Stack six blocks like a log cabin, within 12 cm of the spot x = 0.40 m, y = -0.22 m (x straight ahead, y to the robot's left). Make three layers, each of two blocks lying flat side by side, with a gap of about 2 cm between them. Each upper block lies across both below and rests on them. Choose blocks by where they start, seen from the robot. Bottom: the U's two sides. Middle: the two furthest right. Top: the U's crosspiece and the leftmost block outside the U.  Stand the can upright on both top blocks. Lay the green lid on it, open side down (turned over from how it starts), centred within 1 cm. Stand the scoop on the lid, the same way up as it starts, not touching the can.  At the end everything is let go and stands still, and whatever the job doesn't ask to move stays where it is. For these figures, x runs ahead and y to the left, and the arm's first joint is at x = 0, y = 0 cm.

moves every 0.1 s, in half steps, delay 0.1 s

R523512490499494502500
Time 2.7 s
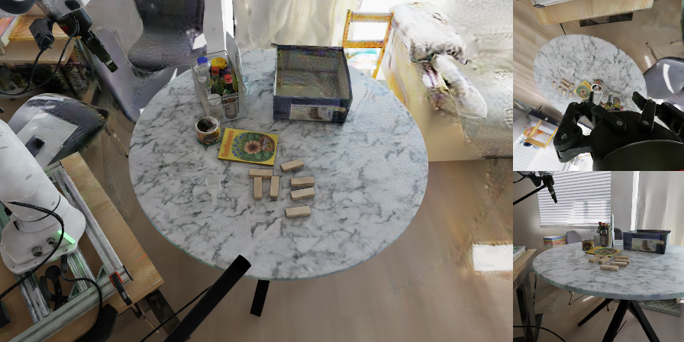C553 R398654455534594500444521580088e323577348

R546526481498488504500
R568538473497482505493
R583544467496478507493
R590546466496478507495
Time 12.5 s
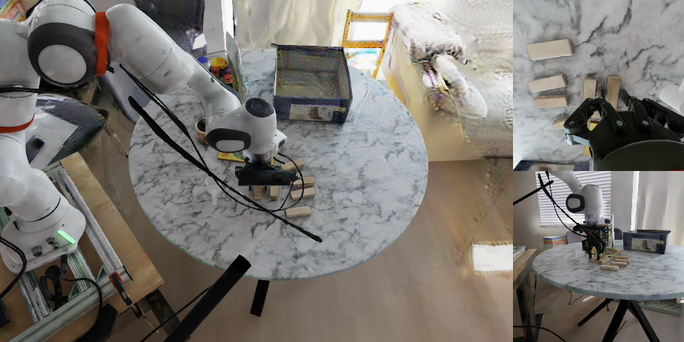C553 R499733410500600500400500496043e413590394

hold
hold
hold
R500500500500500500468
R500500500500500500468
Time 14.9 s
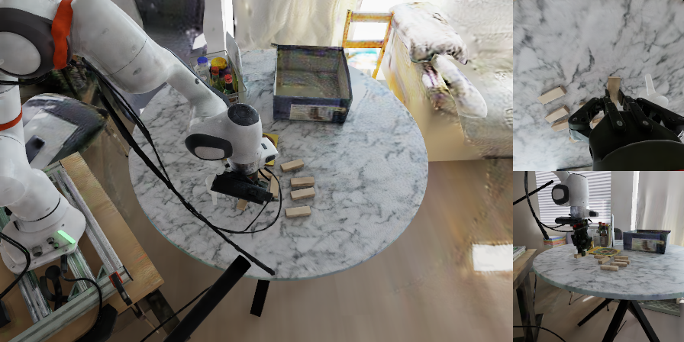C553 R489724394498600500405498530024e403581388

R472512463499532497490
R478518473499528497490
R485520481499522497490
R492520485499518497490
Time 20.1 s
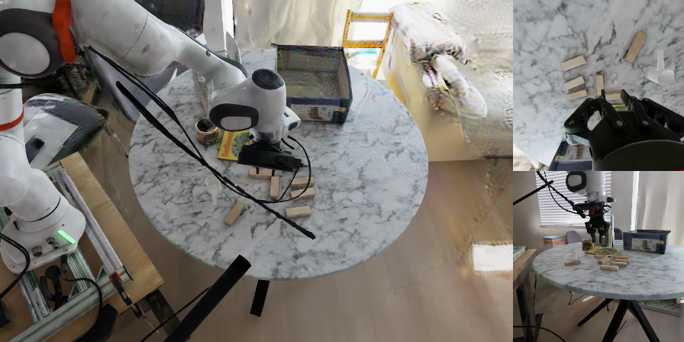C553 R506710409501600502401501516042e405582390

R535526520495486504500
R525530513497488505500
R517532507497490505500
R513532505497490505500
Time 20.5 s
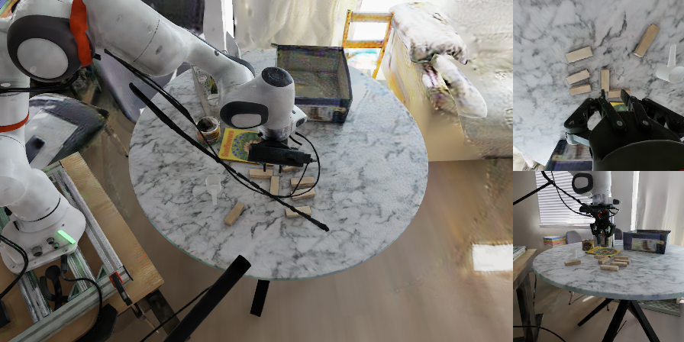C553 R510712413501600501401501512042e409586392

R512530506498490504500
R511528508498492504500
R511526508498492504500
R510522507499492502500
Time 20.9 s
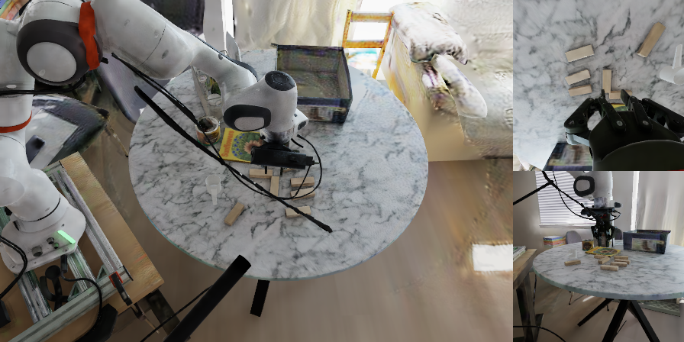C553 R511715413500600501401500510042e411588393

R508518506499492502500
R507514504499494502500
R507512504499494502500
R507510504499494502500
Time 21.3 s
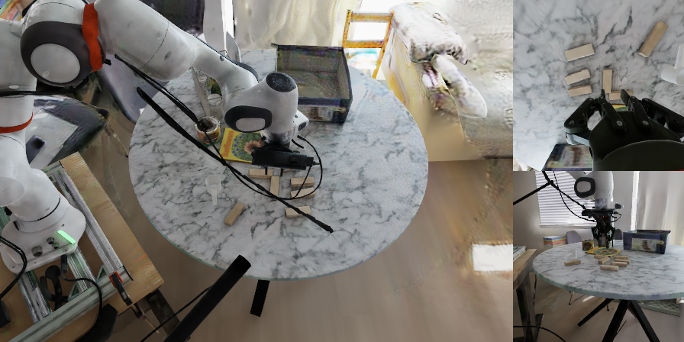C553 R512716413500600500400500510042e412589393

R507510504499494502500
R507510504
R504508502
R502504501
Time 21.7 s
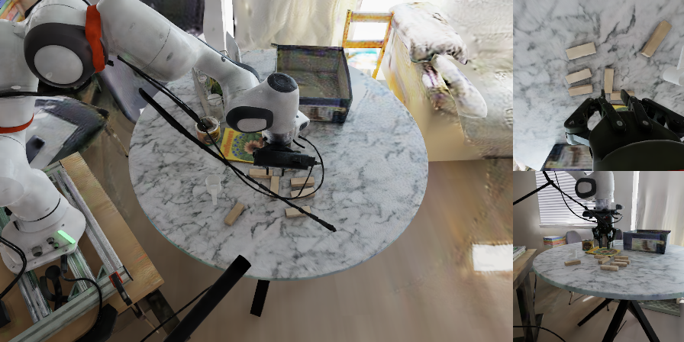C553 R513717414500600500400500508042e413590393

hold
hold
R497496501
R496498500
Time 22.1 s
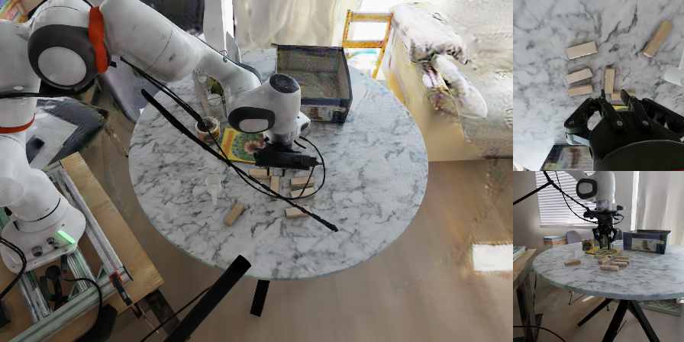C553 R513718414499600500400499507042e414591394

R496498500
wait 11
R501520489
R506536480
R510546476
R516554483
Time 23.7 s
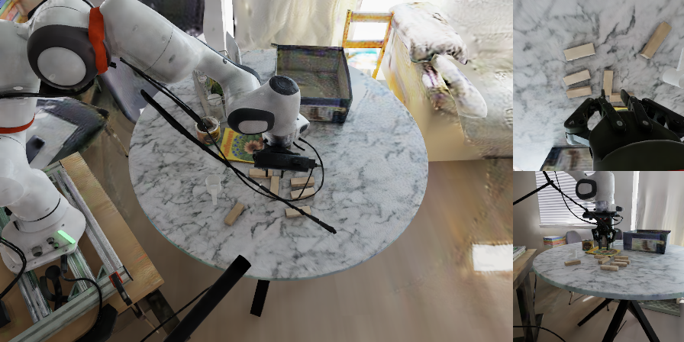C553 R512719413498600500400498507042e414591393

R520554492
R520552501
R521544504
R520538506501498494500
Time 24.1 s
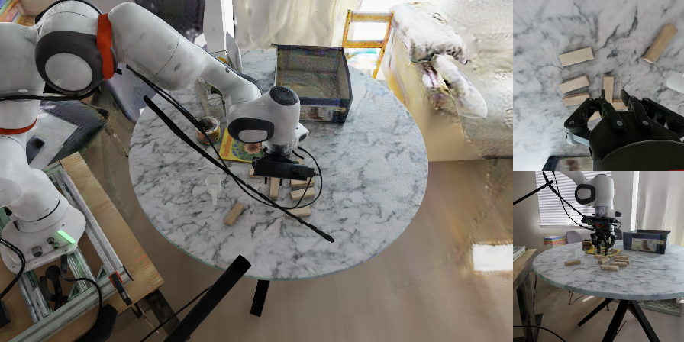C553 R511725410497600499400497508042e416593393

R521534504503498495500
R519532503
R517530502
R515530501
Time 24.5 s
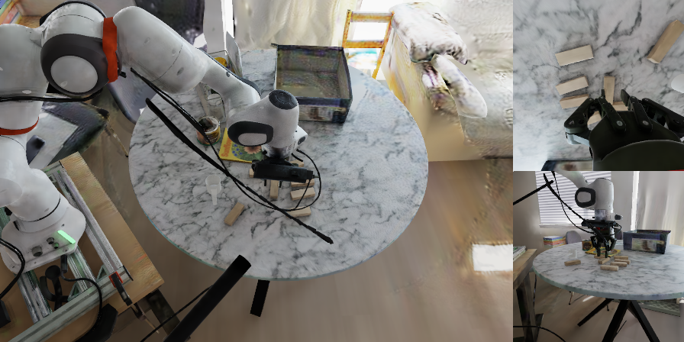C553 R511728411497600499400497507042e417594393

R515524501
R515520501
R517518502
R517516502
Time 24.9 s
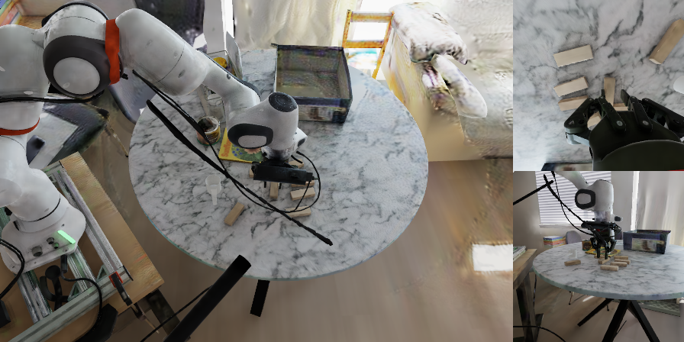C553 R511729410497600499400497507042e418595393

R516516504
R514514503
R510510503
R507506504
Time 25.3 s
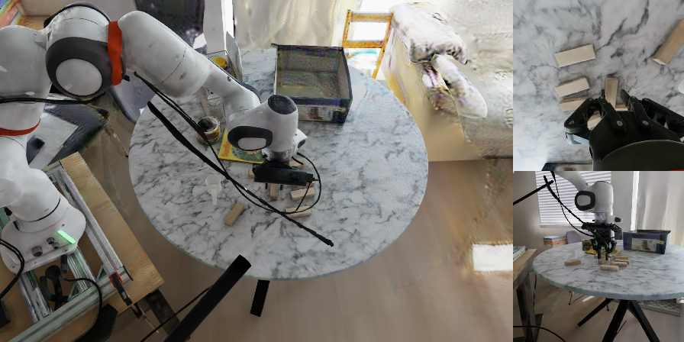C553 R512731410499600500400499507042e418596394

R507500504
R505498503
R505496503
hold
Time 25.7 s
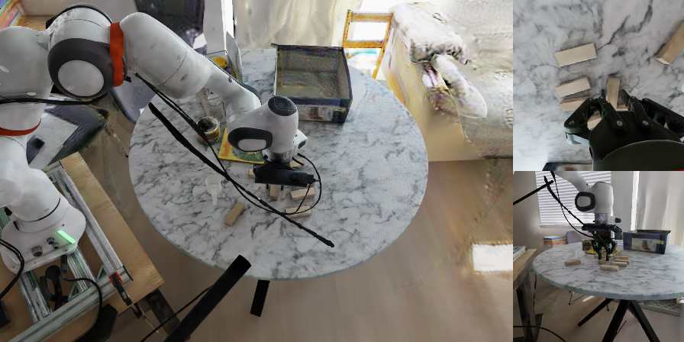C553 R513732411500600500400500507042e419597394

hold
hold
hold
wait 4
R497500501499500502470
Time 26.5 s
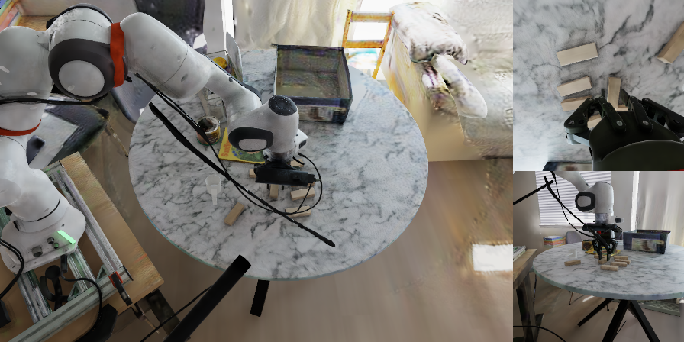C553 R513731411500600500400500507042e419597394

R496500500499500502470
R498500499499500502473
R498500499500500500484
R500500500498500499488
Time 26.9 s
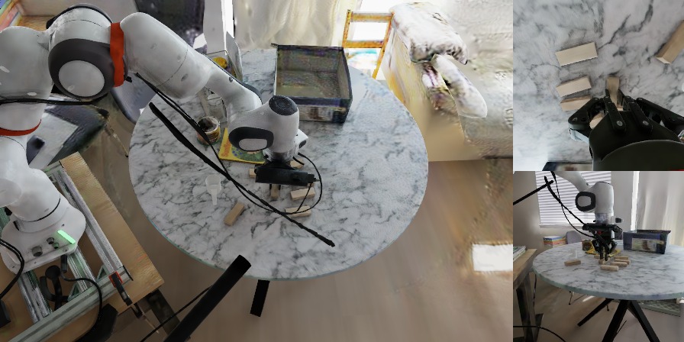C553 R513731411499600500400499507024e419597394

R500500500498500499488
R500500500498500499488
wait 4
R495476493498504499490
R490454485498506499490
R474440464498516499490
R456432441500526500490
R442434429499530502490
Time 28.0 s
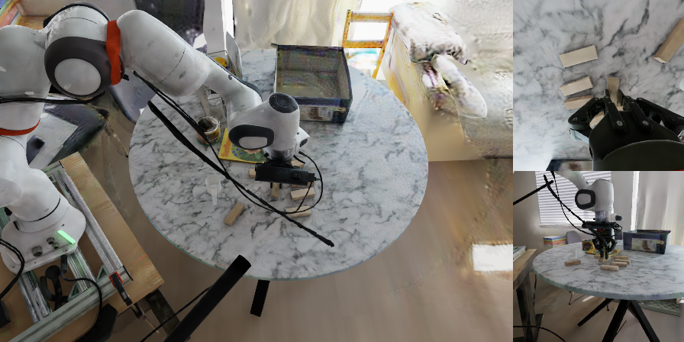C553 R513728409500600500401500511024e417595393

R429450420499534502490
R421466418501534503490
R419478417502534501490
R422490416503536499490
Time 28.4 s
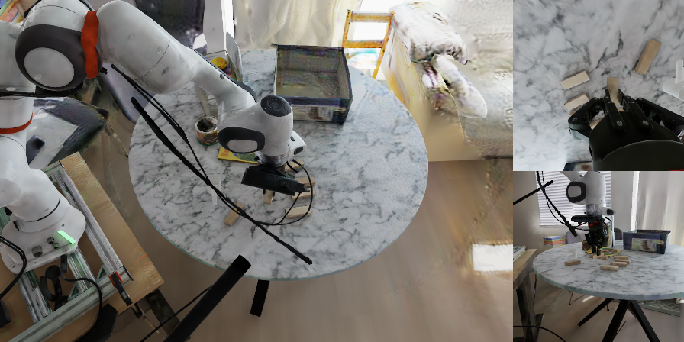C553 R507722398499600499403499526024e412588389

R428498422502536496490
R435502430502534496490
R445502449504528497490
R458508464505522496490
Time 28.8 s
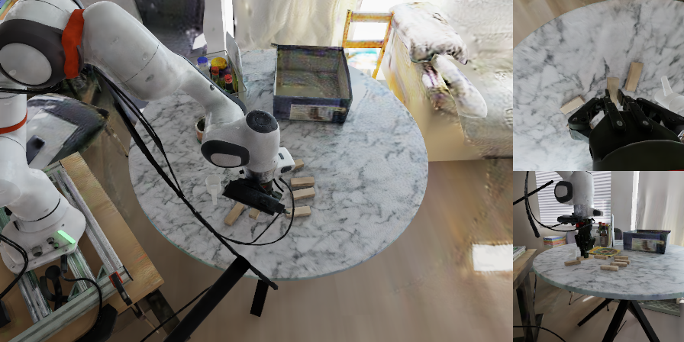C553 R499724386498600498409499541024e409584386

R469512477505516496490
R475516483505514496490
R479516484503512495490
R484514487503510495490
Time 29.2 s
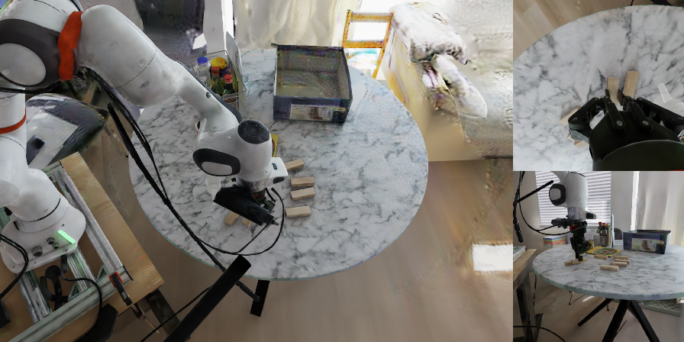C553 R494727382497600499412498547024e408583385

R489514490503508495490
R492516494502506496490
R493516496502506496490
R493516496502504496490
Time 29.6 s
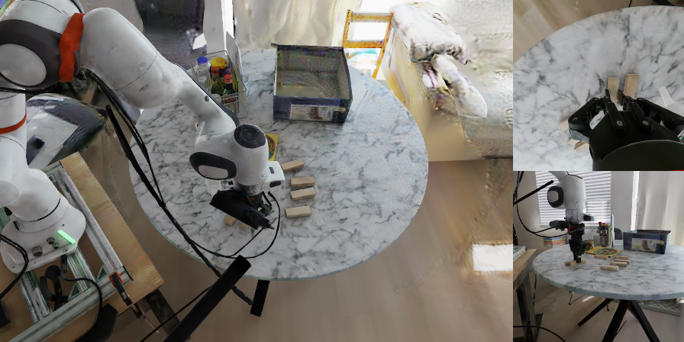C553 R493728381498600499412499548024e409584385

R492516498503504495490
R492512498505504496490
R495508497505504496490
R496504495504504497490
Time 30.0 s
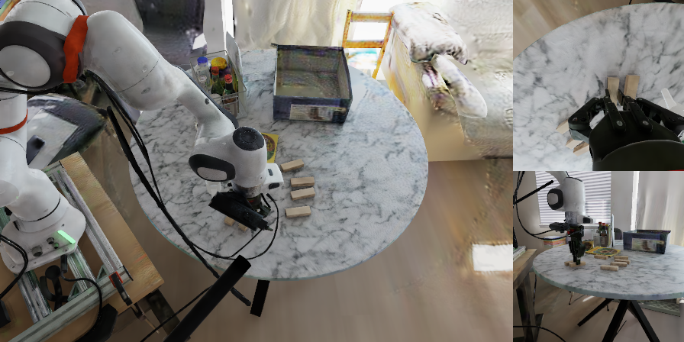C553 R492731381498600499413499549024e409584385

R497500496
hold
hold
hold
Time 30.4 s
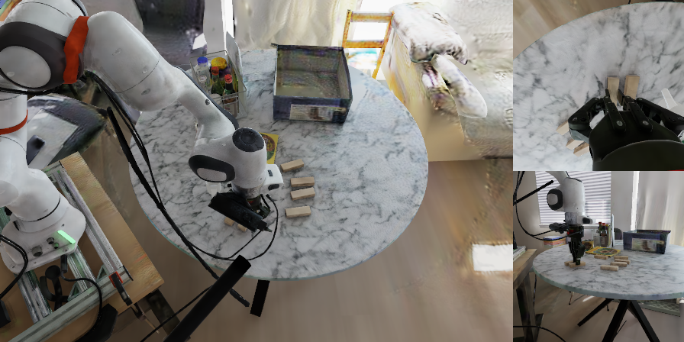C553 R492731381498600499413498550024e410584385

R496500498
R496498498
R498496499
R499496502
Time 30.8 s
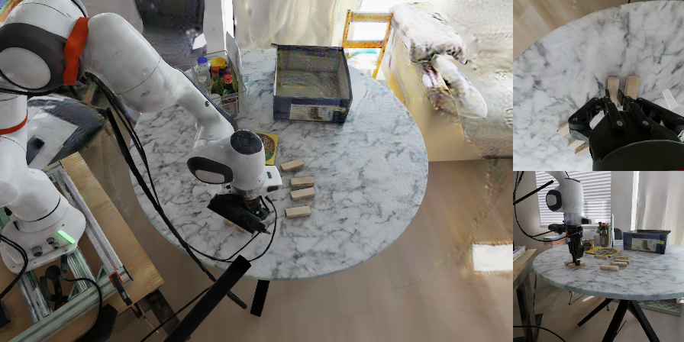C553 R492731381499600500414499551024e410584385

R499494502
R499496502
R497496501
hold
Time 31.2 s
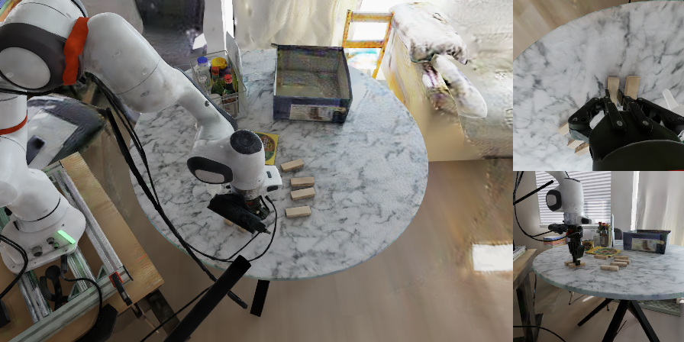C553 R492731381499600500413499550024e410584384

hold
hold
hold
hold
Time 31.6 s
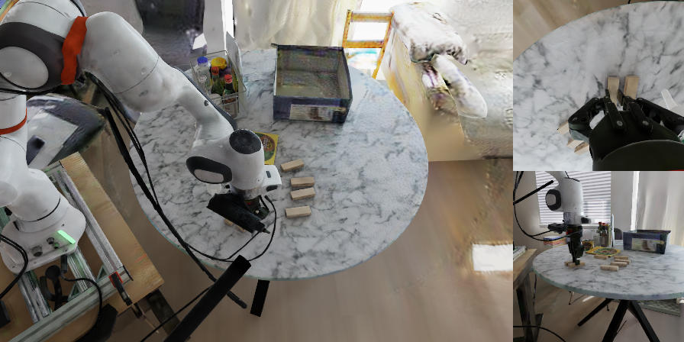C553 R492731381499600500413499550024e409584384

R500500500500500500514
R500500500500500500511
R500500500500500500511
hold
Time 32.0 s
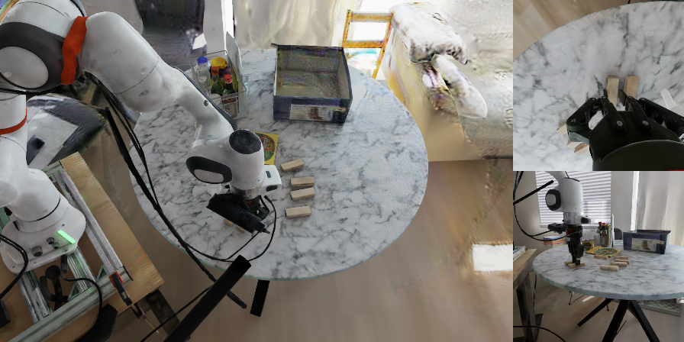C553 R492731381499600500413499550035e409584384

hold
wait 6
R505474503500504500500
R511446506500510500500
R531414518500526500500
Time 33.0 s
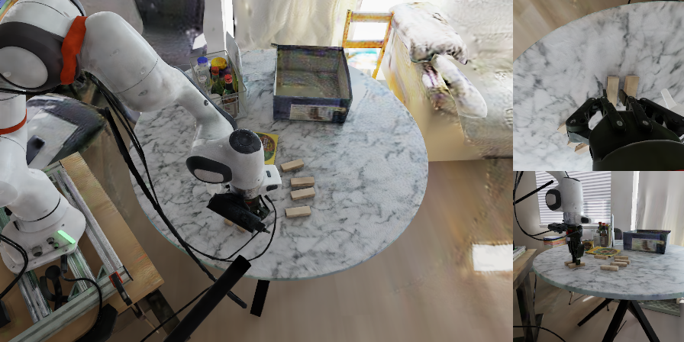C553 R492730381500600501414499550035e408583384

R547392527499540502500
R565400536496546503500
R574422541495546504500
R570452534493540505500
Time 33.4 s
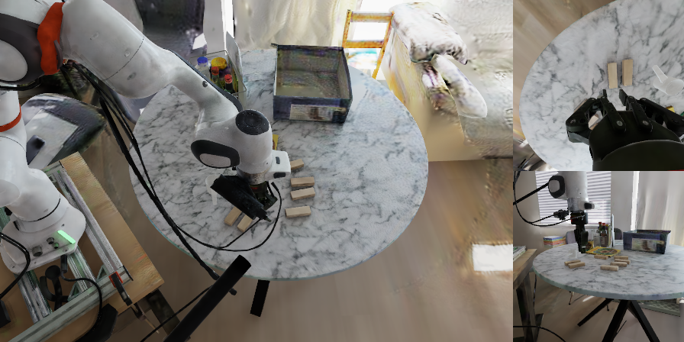C553 R499715386502600503424499565035e404580384

R575478533492538507500
R583496532492538507500
R589508533490538506500
R596516537490538506500
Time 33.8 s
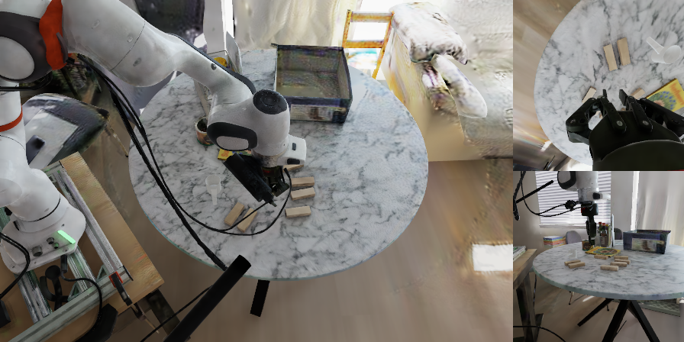C553 R509708392502600504437498578035e405582386

R599520540492540507500
R601522544493540505500
R601524544493540505500
R593528542493536505500
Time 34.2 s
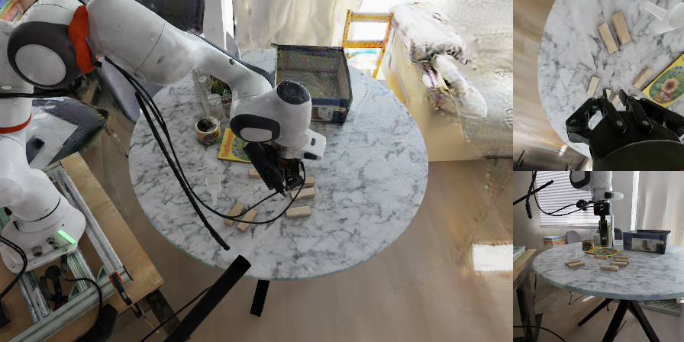C553 R521708398502600503453498588035e413588389

R583528539493532505500
R571528533493526505500
R559526526493522505500
R544530519493516505500
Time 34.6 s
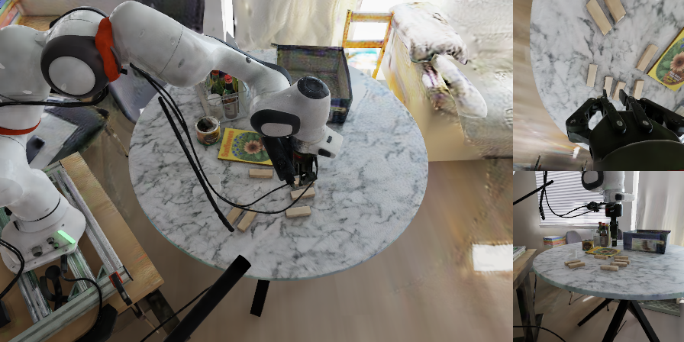C553 R531710403501600503466498594035e419597392

R534532513494514503500
R526534511494510503500
R520534508495508504500
R519532507495508504500
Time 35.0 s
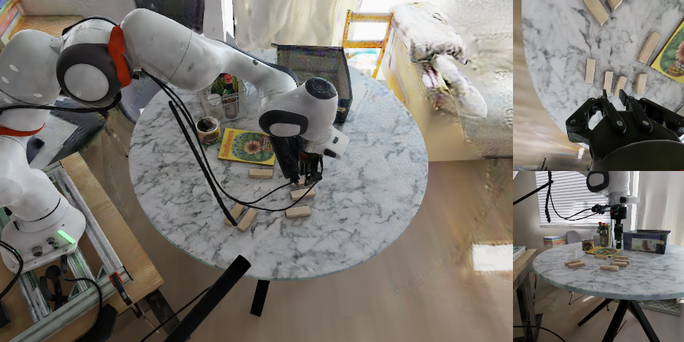C553 R535713405501600503470498595035e423601394

R517532507495508504500
R517530507494508503500
R513526505494506503500
R512522504495506504500
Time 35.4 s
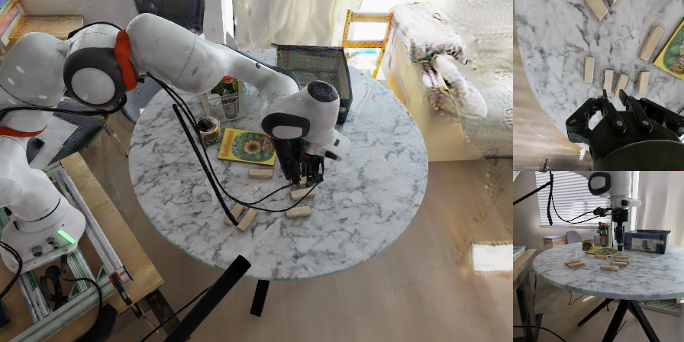C553 R536715406501600503472498596035e424604394

R509516505495504504500
R507514504495504504500
R505514503495504504500
R505514503495504504500
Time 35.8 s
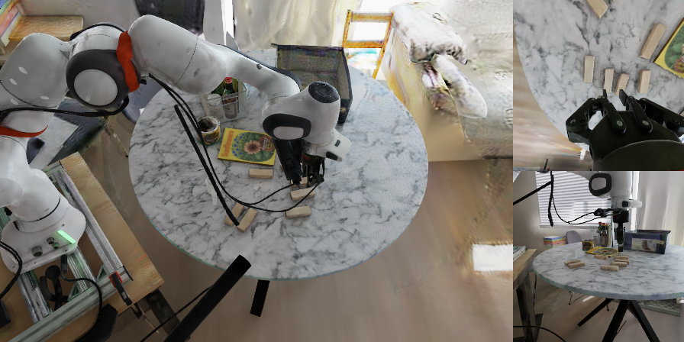C553 R537716406501600502472498596035e425605395

R506514501495504504500
R506510501
R504504500
hold
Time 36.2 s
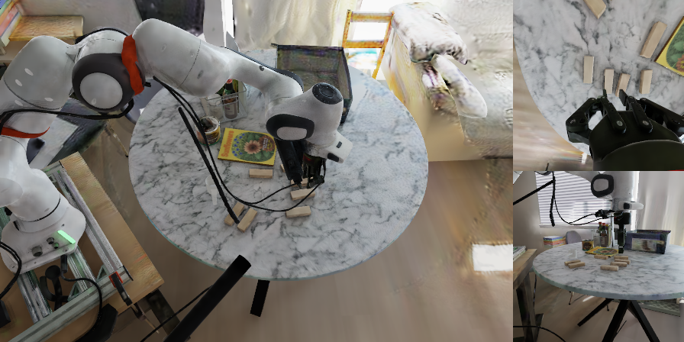C553 R537718406499600501474498597035e426607395

hold
R497496501
R496498498
R496498498
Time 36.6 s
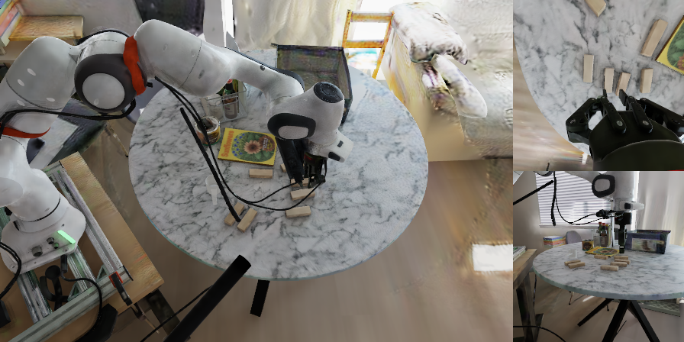C553 R538718407499600501474499597035e426608396

R495498497
R496498498
R489522494
R484538492
R481550490
R488554494
R496550500
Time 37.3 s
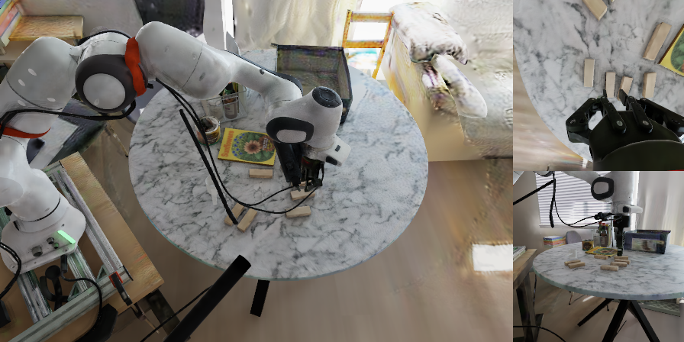C553 R535722405497600500475500597035e427609396

R502542505
R505534507503500495500
R503528506503500495500
R504526505503500495500
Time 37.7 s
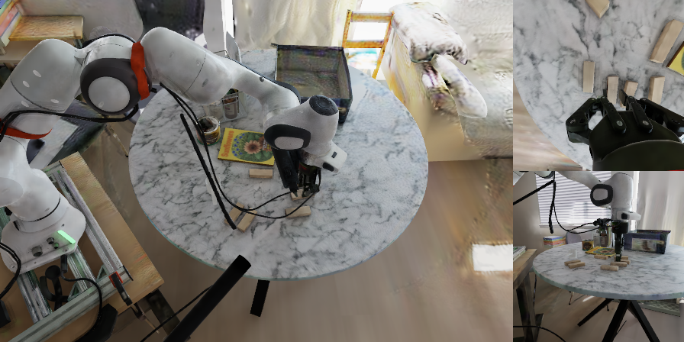C553 R534727404497600499475500597035e428611396

R503524506503500495500
R502522505503500495500
R499520506505500496500
R499516506505500496500
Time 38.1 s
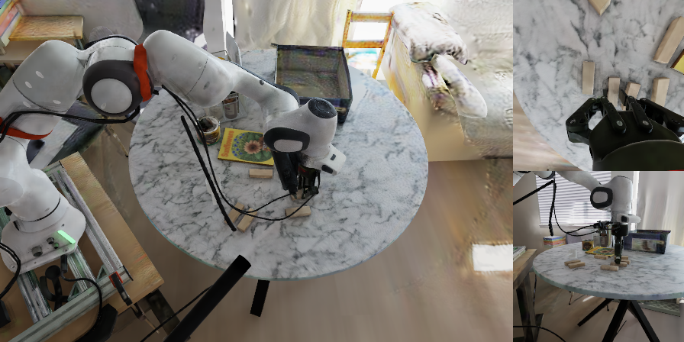C553 R534730404497600498475501597035e428612397

R502512505505500494500
R503508506505500494500
R503508506505500496500
R501506507505500496500
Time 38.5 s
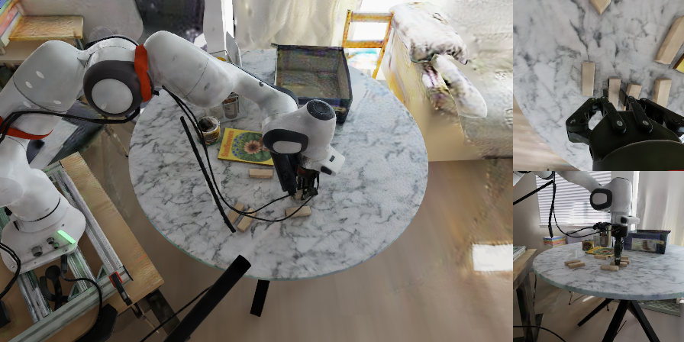C553 R534731404497600498475501597035e428612397

R501506507505500496500
R502506505
hold
hold
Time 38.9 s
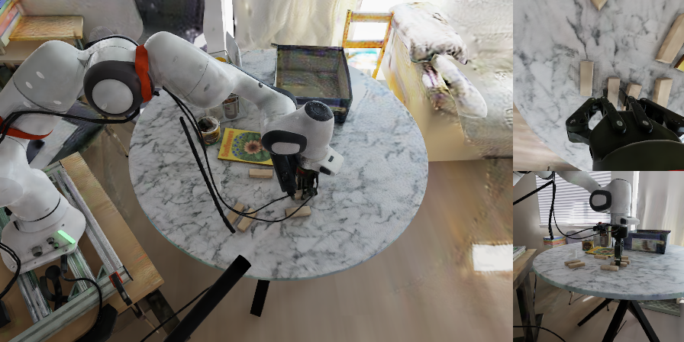C553 R534732405499600499475501597035e428612397

R498496499
R498494499
R497494501
R497494501
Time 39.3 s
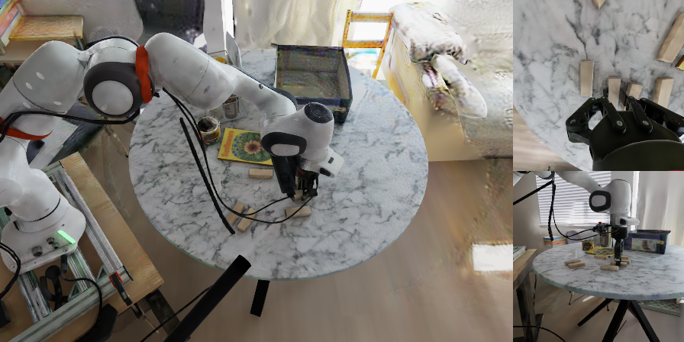C553 R535732405500600500476500597035e428612396

R497496501
hold
hold
hold
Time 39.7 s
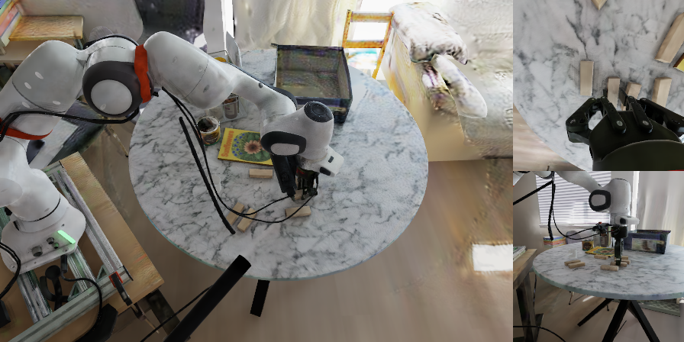C553 R534732405500600500475500597035e428612396

hold
hold
R500500500500500500477
R500500500500500500477
R500500500500500500481
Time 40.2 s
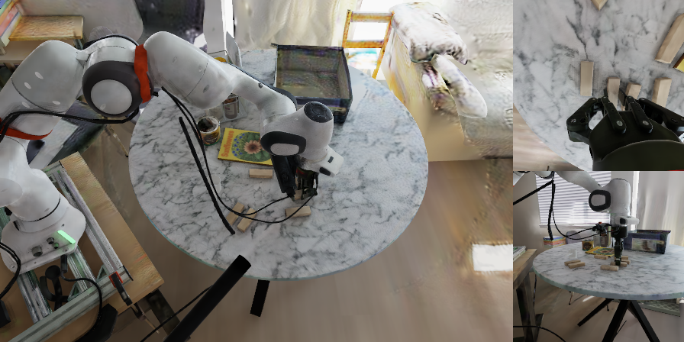C553 R534732405500600500475500597028e428611396

R500500500500500500488
R500500500500500500488
R500500500500500500488
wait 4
R490476497500504500490
R481454493500508500490
R451432477500524500490
R426418461500540500490
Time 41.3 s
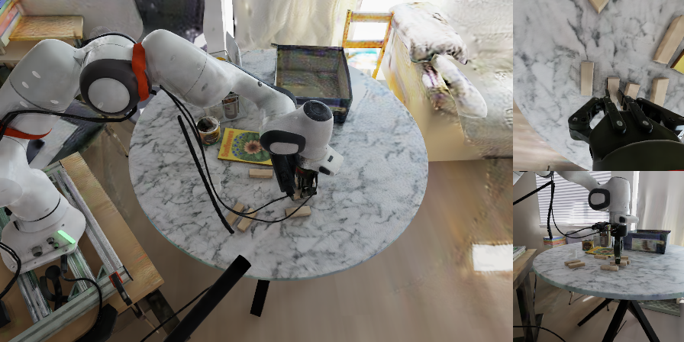C553 R534729405500600501476499597024e426609396

R406430451497546501490
R397448451497546501490
R402468458498542499490
R404482459498542499490
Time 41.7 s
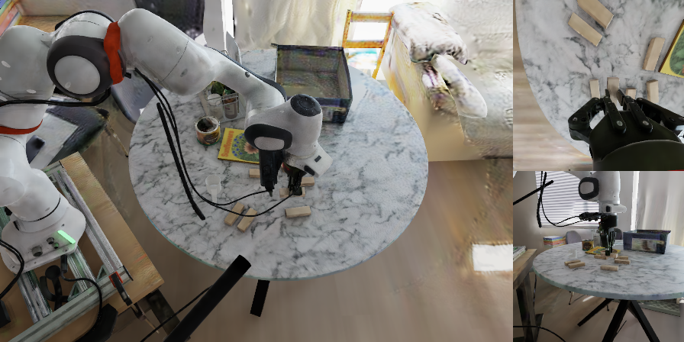C553 R523720398499600501495499600024e419597394

R406490455496542498490
R412492456496540498490
R412492456497540496490
R413492455499540497490
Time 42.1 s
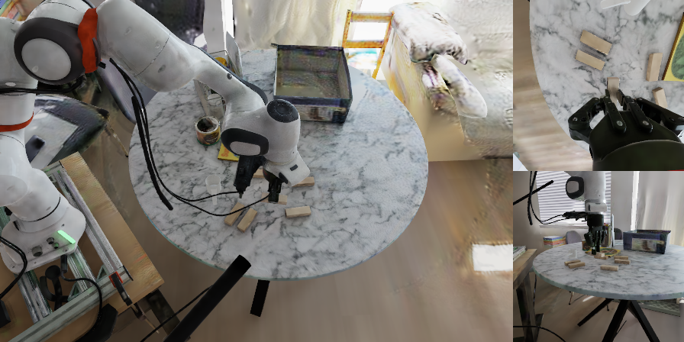C553 R510719392498600501514500599024e411588392

R417490456499540497490
R417494456499540497490
R422498459499540497490
R428500465497536496490
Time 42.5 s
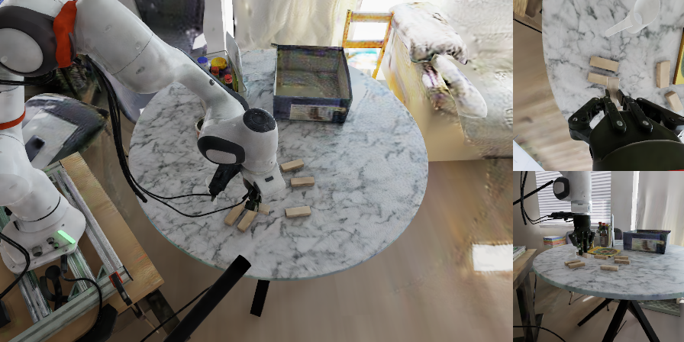C553 R497720385498600501531500595024e405582390

R447498472497530496490
R463504481497524496490
R474508484498520495490
R485512485498516495490
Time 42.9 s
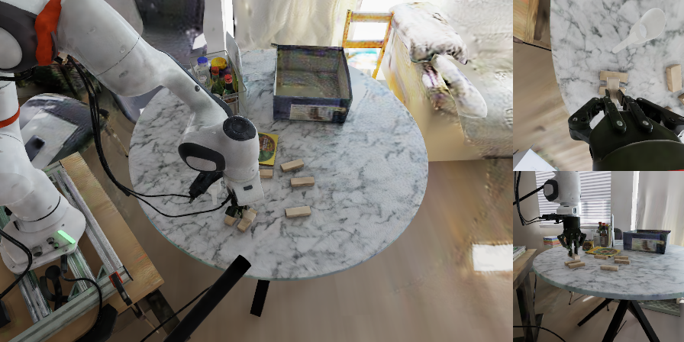C553 R488722381498600501543500590024e401579388

R489514487497516496490
R497510489499514497490
R504508493499510497490
R509510496497508496490
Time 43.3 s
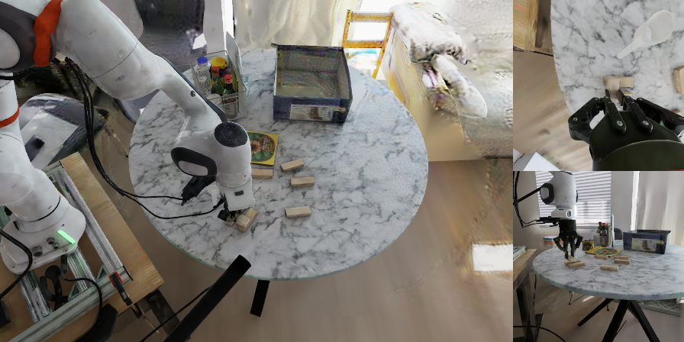C553 R484724379498600501548500588024e400579387

R512512495497506496490
R511514497497504496490
R511516497497504496490
R513514496
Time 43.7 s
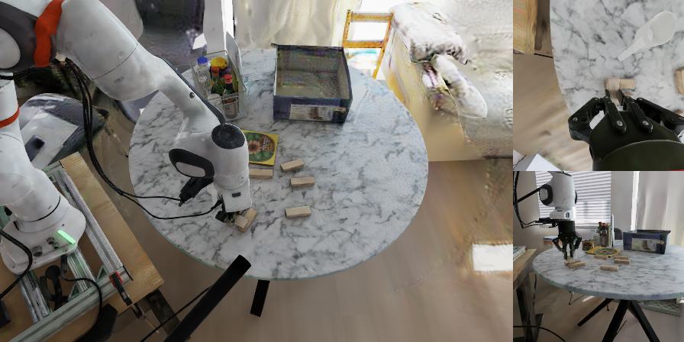C553 R483725379498600501549500587024e400579388

R516510495
R517506493
R520504492
R520504492
